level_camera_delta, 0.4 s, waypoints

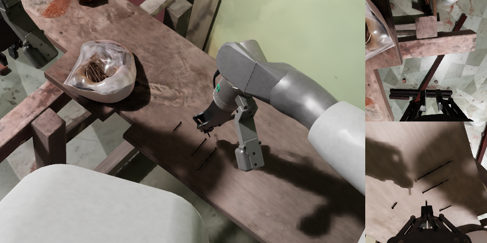R 199 836 470, -7 99 9, -91 -2 -41, 1. L -207 765 550, 1 100 0, -63 0 -78, 18. Camera 876, 15 86 49, 98 -17 0

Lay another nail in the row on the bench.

R482510497497577496499 L500500500500500500501
